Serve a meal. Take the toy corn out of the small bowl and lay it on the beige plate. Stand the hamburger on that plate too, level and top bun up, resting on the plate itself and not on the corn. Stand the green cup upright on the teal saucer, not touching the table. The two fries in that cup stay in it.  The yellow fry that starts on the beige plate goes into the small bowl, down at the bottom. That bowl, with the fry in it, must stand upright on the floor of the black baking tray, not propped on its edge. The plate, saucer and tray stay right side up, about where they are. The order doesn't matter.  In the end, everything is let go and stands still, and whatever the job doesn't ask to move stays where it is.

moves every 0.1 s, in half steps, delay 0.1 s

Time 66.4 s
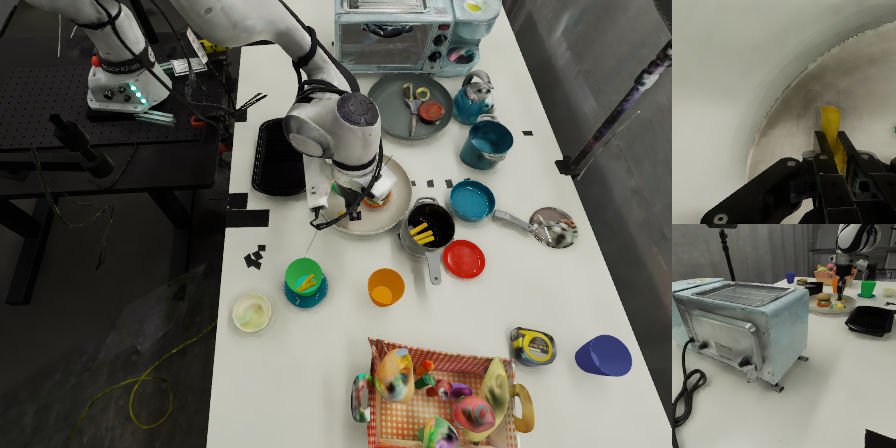C563 R510704362500600499489501599010e422573411

R492460505
R491484506
R493498507
R496502507
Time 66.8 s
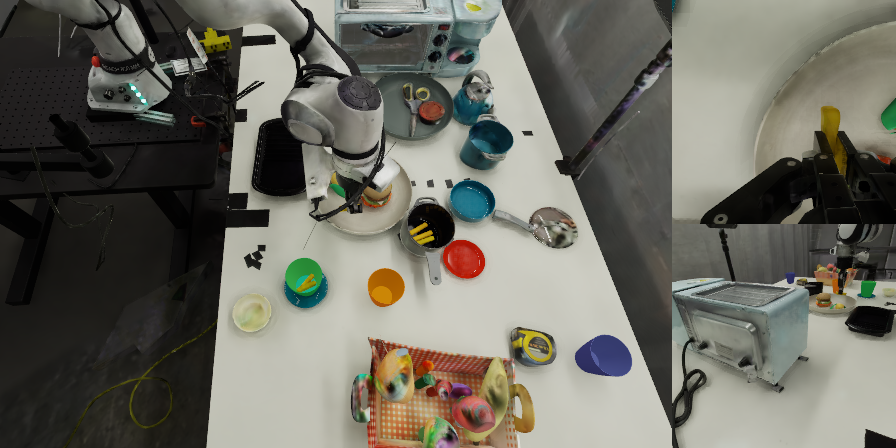C563 R509697362500600499489501599010e421569413

R500500504
R503498502
R504496500
R503496499
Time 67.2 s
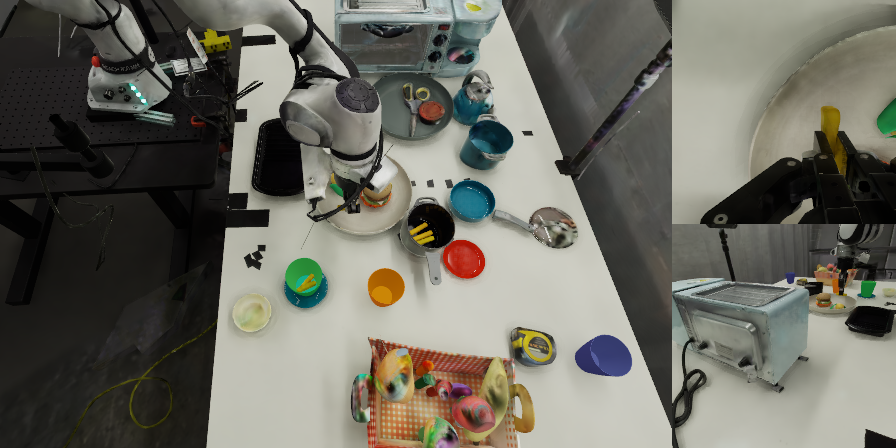C563 R508698363500600500490500600010e420569413

R503496499
hold
hold
hold
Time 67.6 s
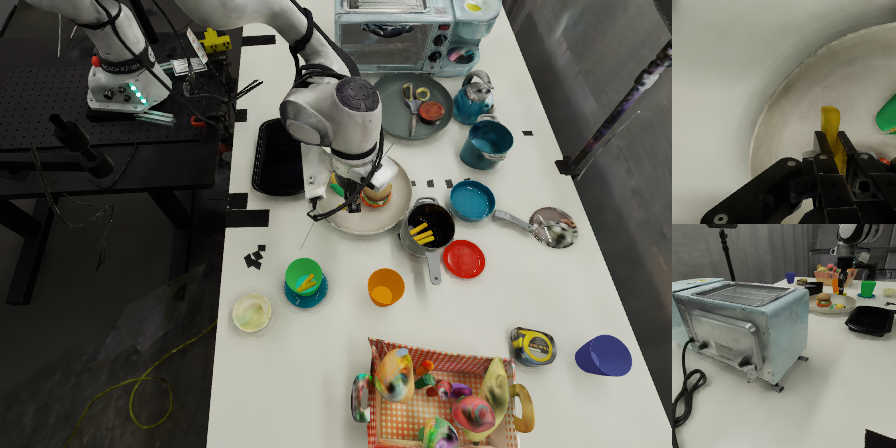C563 R509697363500600500490500600010e420569413

hold
R486492482496498500490
R471482463493500500490
R455470444488500500490
R442464431484500499490
R435460427482500498490
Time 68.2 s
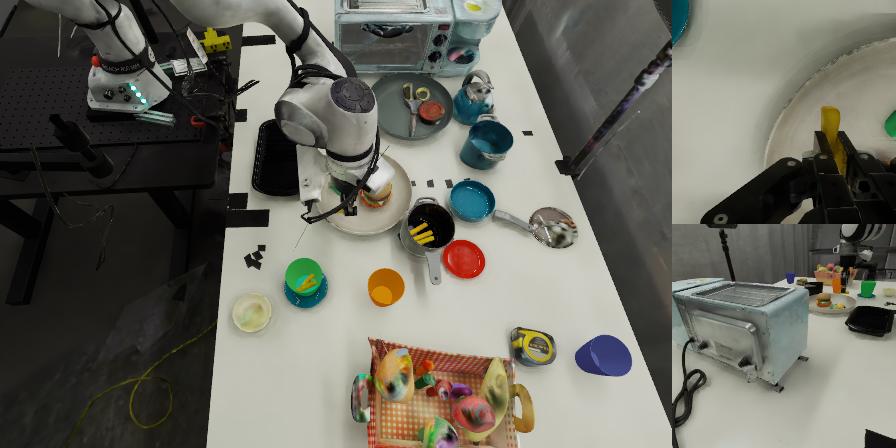C563 R506695359500600498491502600010e418567413

R435460427480500497490
R437462428479498496490
R440464430478498498490
R439464431478498498490
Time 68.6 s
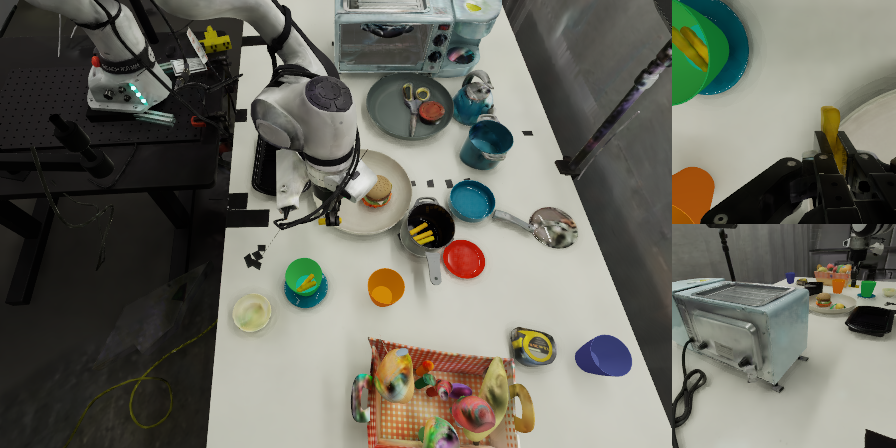C563 R497689348500600492492508599010e414562413

R441464432478498498490
R442462431479498496490
R442462431479498496490
R442462431480496497490
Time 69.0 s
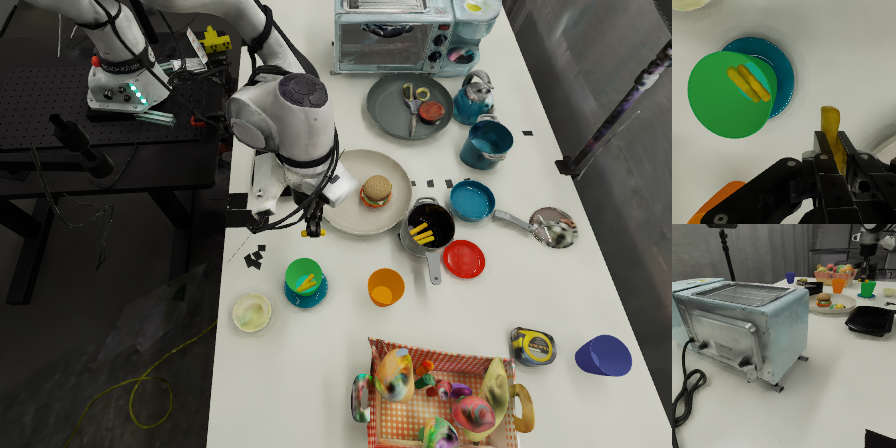C563 R488683338500599484494516598010e410558414

R442464431480496497490
R443470429478496498490
R442478426478498498490
R442494426480498497490
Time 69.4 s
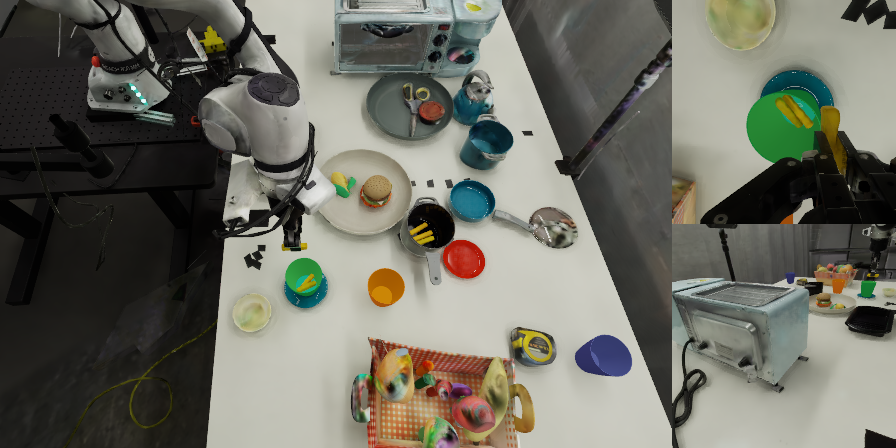C563 R479678327501597476494524597010e406555414

R444506427483498497490
R446522428488496497490
R450536429489494498490
R456552430492494497490
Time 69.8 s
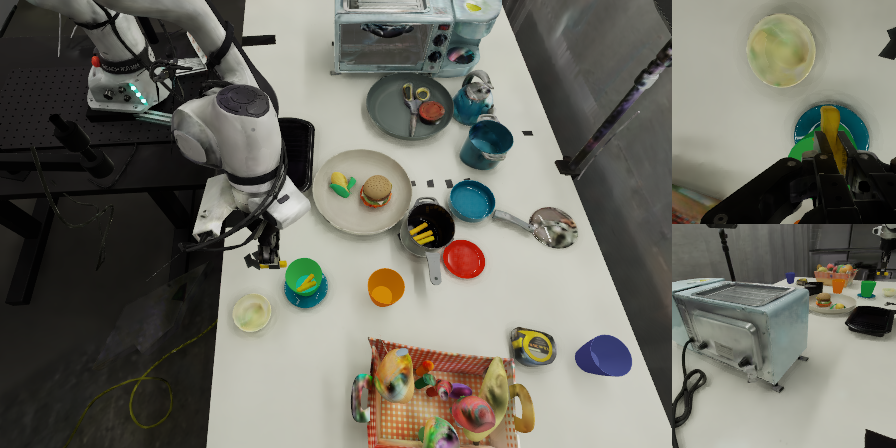C563 R469678318500596471495529596010e403555412

R462566432492494497490
R472572435494494499490
R481568439494494499490
R491558443492494497490
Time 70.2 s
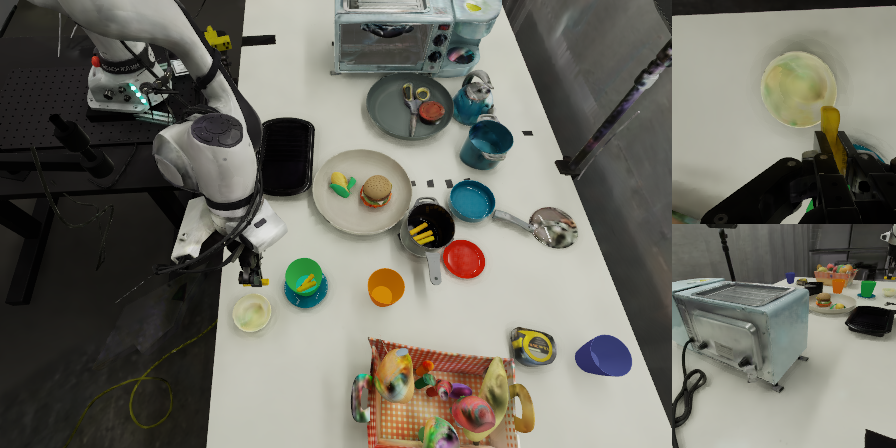C563 R460685311501596471495529596010e402558407

R502540452492496497490
R504534455492496497490
R507528459492494497490
R507528459492494497490
